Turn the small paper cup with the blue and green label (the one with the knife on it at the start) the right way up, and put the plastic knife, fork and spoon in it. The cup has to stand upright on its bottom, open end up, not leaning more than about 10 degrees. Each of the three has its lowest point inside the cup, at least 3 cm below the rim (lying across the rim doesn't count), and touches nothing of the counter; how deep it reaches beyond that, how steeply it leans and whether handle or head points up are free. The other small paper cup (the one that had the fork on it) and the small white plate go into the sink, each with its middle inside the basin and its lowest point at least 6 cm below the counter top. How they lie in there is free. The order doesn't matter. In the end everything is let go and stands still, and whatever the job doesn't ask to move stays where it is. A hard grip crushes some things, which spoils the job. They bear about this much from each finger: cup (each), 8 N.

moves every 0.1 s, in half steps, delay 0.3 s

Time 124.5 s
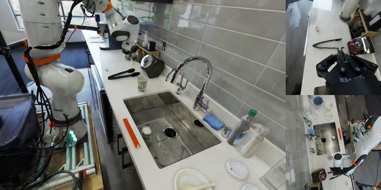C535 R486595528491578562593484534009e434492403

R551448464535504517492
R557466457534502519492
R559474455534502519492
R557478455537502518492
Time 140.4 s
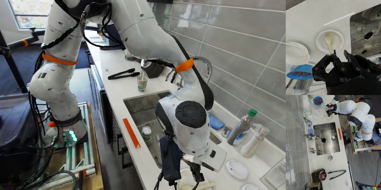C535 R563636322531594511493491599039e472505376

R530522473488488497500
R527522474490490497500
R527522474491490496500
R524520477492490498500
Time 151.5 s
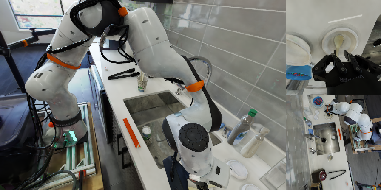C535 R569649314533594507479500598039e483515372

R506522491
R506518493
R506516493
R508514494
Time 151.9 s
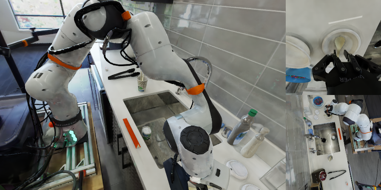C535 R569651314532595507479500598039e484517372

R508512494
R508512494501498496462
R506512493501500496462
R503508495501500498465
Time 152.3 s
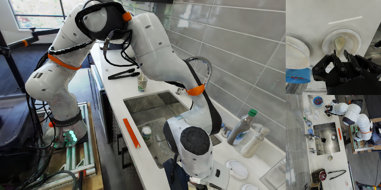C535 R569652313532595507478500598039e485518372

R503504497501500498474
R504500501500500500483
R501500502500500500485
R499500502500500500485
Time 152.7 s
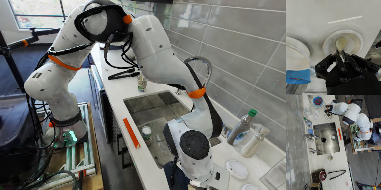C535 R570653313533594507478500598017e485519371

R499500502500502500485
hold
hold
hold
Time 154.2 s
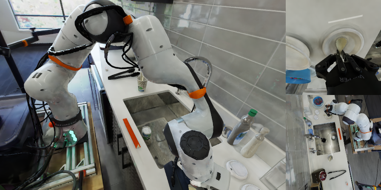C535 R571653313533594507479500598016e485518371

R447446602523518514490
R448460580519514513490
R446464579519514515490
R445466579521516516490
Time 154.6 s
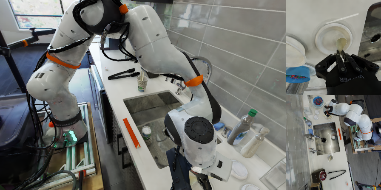C535 R571646322531595510487494599016e481514375

R444464589523518516490
R449466576519514513490
R449464578519514515490
R448462582519516515490
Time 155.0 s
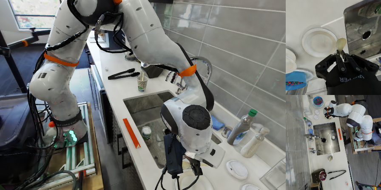C535 R566643334527595516496484599016e476509379

R446460589521518516490
R452464574519514513490
R449464578519514513490
R446462579521514516490
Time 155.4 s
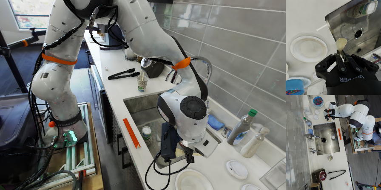C535 R563640345523595522506476597016e472505381

R444462587523516516490
R452464572519514515490
R452464574519514515490
R449464578519516515490
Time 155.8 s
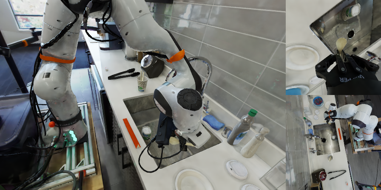C535 R559637357520594529516468593016e467501383

R446462587521518516490
R450466574517514513490
R451464578519514513490
R450464582521514514490
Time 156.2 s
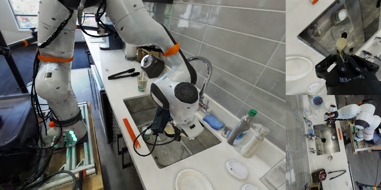C535 R555634369518592535526461588016e462498383

R450462590523518516490
R455466577519514513490
R456466582521516514490
R455464585523518514490
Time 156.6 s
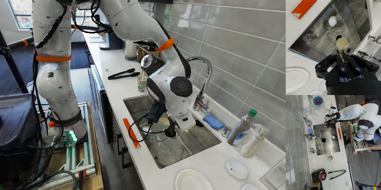C535 R551631380516590541536456583016e457495383

R455462594525520515490
R459466580522516512490
R458466582519514513490
R457464586521516516490
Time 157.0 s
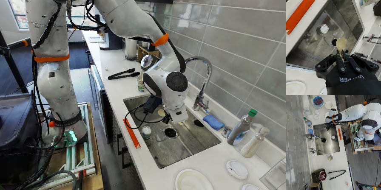C535 R547629391514587547545452575016e452493383

R455462594522516520490
R459466578518514517490
R459466578518512519490
R456466582517514521490
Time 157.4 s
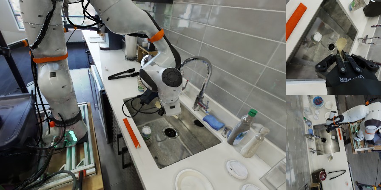C535 R543626403513584553554450567016e448492382

R454464591518514525490
R460468576515512521490
R459468578515512522490
R459466580516512525490
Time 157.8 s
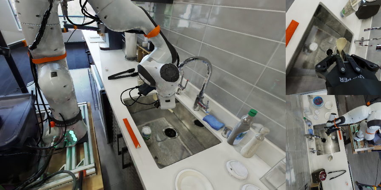C535 R540623415509581557563451560016e445491382

R454464589518514527490
R460468574517510523490
R462468577517510523490
R461466579516512525490
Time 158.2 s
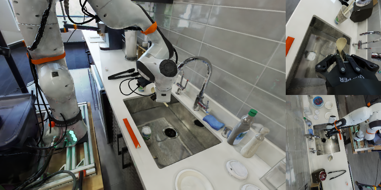C535 R536620426504579562572455553016e444491383

R459464586518514527490
R464466573515510522490
R466466576515510522490
R467464580514512524490
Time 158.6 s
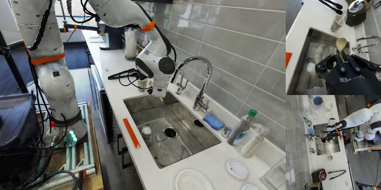C535 R532617438500575567579459545016e443490384

R465460588516514527490
R470464575515510522490
R468464576515510522490
R469464579516512525490
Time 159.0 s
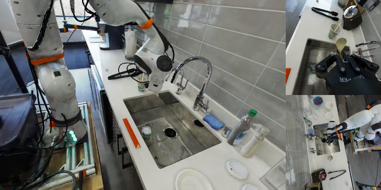C535 R527614449497570571586466538016e442490386

R467462587518514527490
R471468573515510522490
R470470575514510524490
R471470579514510526490
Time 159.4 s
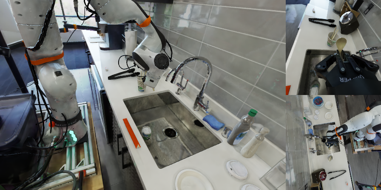C535 R524611461495565576591473530015e441490387

R469468589515512529490
R475474574512508524490
R477478573510508523490
R481480565511508521490
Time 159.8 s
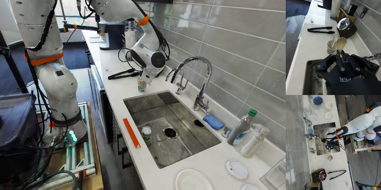C535 R519607473493559580595481523015e440490389

R482480561511508521490
R484482556510506519490
R486484548508506517490
R489486541509504515490
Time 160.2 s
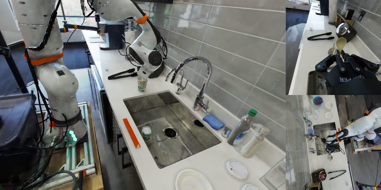C535 R516604483492554584598489517015e440491391

R491488533507504512490
R493490527505502512490
R493488527506502510490
R493488527506502510490
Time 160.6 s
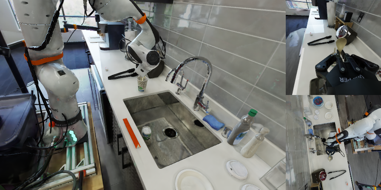C535 R514603489492551586599494513015e441491393

R493488527506502510490
R494490523506500510490
R495492517504500507490
R497492512502498507490
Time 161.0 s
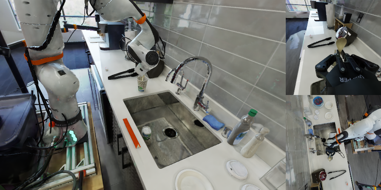C535 R513602492492549587599497511015e441491393

R497492510503498505490
R497492510503498505490
R496492509503498505490
R497494505
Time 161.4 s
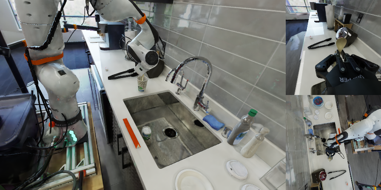C535 R513602494492549587599498511015e441491394

R497498503
hold
hold
hold
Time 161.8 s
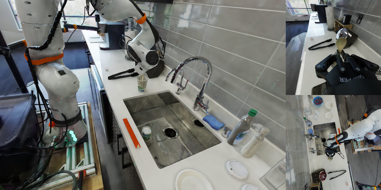C535 R512601495490547588599500511015e441491394

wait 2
R501508498
R501518498
R501544498
R501568498
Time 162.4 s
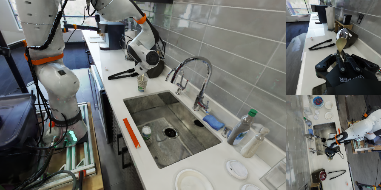C535 R512601495490547588599500511015e442492395

R502582501
R504584501
R507572504
R509558504
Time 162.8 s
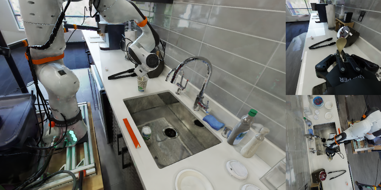C535 R511607494489548587599502512015e444493397

R511542505
R512532503503502495490
R510524503503502495490
R508520500503502495490
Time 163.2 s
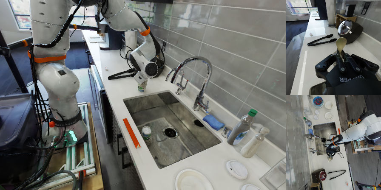C535 R511618494488548587599502512015e449496403

R508518500
R506518500
R506514500
R506512500
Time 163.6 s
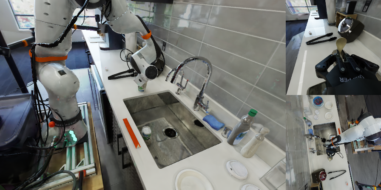C535 R511622495489549587599502512015e452498405

R506512500
R508508500
R506504500
R506502500505502497532
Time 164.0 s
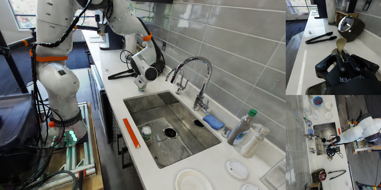C535 R511624495489549587599502512015e453499407

R507500498505502497532
R507498498505502497531
R507498498503502497522
R507500498503502497513
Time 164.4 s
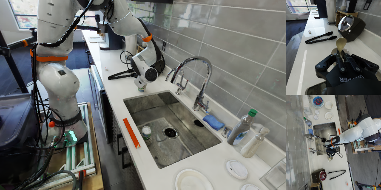C535 R511625495488548587599502512020e453499407

R502500499502502499505
hold
hold
R496500501
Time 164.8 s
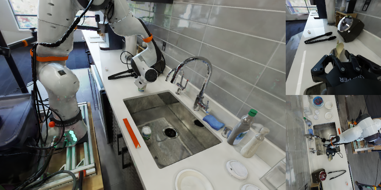C535 R512625495490547587599501511047e454499407

R496500501
hold
hold
hold
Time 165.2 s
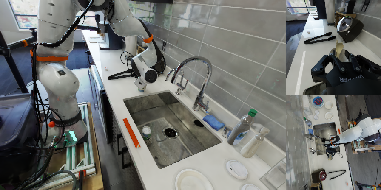C535 R513625495490547588599500511047e454500407

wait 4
R501490488
R502482478
R504454453
R503426433
R504420412494500498500
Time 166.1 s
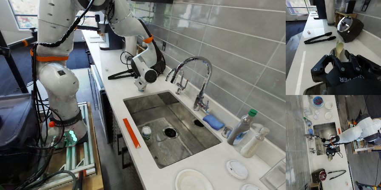C535 R512625494490547588599501511047e454499406

R505422402490502497500
R500438411490502497500
R499466407486504498480
R502490403482506497480
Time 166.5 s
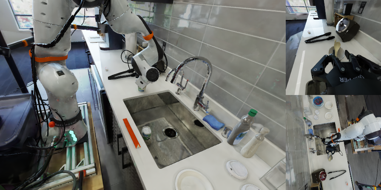C535 R515619486492548587599499510047e451496401

R506506398478508496482
R505506417480506497492
R505506417480506497500
R508506413480506497500
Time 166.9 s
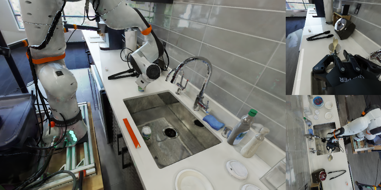C535 R517614473495552585600497508030e445492393

R513508402478508496500
R511502416483506495500
R512502414483506495500
R510504412483508495500
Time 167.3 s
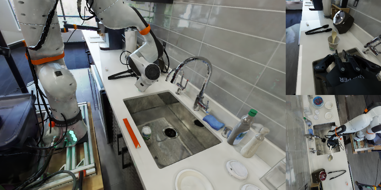C535 R519617462499559581600495505026e442491388

R513506402481508495500
R511502418483506495500
R511502416483508495500
R512504412481508495500
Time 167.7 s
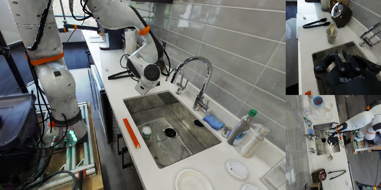C535 R521619449503565576600493502026e440490385

R514506405481508495500
R513502419485506496500
R513502417483508495500
R515504411481508495500
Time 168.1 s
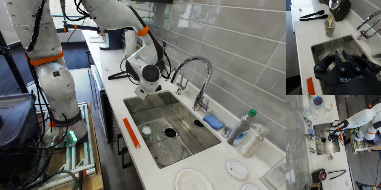C535 R523622437508571570599490499026e439489382

R516506405479508494500
R514502421485508496500
R515502417485508494500
R516504413483508494500
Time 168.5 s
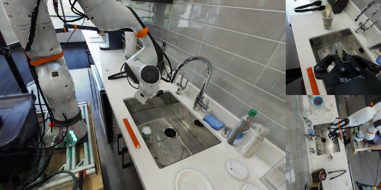C535 R526624425512576564599487497026e437489380

R517506403479508493500
R515502419483506494500
R515502417483506494500
R519504412481504493500
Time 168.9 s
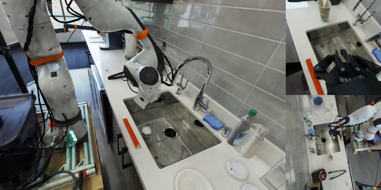C535 R528626413516580557599485493026e437489378

R519506402480506491500
R517504418483504494500
R516508413483504494500
R519510410481504493500
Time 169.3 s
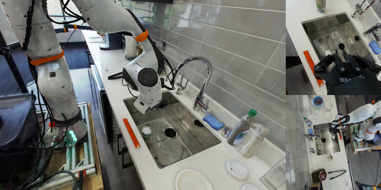C535 R530628401520584550598482491026e437489377

R522516398477504492500
R518514414481502495500
R521516410479502494500
R526516406479504494500
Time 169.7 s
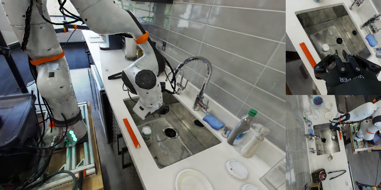C535 R532629389525586544597478488026e437489376

R531516396477504492500
R529512411479504494500
R532512409479504494500
R535514406479504493500
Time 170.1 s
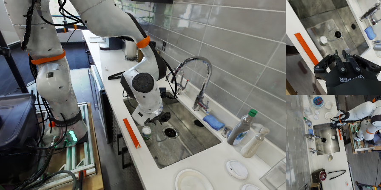C535 R533631378528589536596475487026e439489376

R537514396477506492500
R534514410481506493500
R535514406479506493500
R536514402479506493500
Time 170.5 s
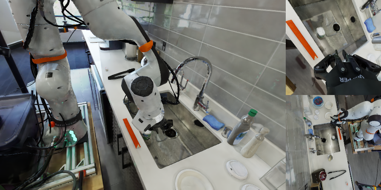C535 R535633366531591528595471487026e443490376

R538514392477506492500
R534512408479504494500
R535512404479504494500
R536512400477506494500
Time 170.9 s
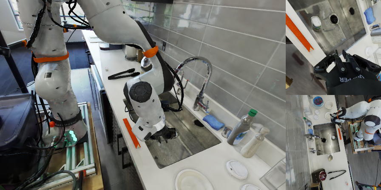C535 R538635354535591520593467486026e448492377

R538514392475506493500
R533510405479506494500
R532510407479504494500
R533508413481504495500
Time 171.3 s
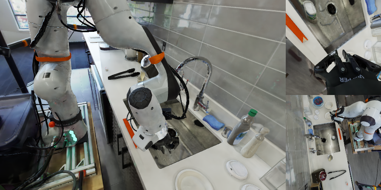C535 R540638342538592512592464485026e454494378

R532506417481504495500
R530506425483504495500
R527504435483502495500
R525502444485502496500
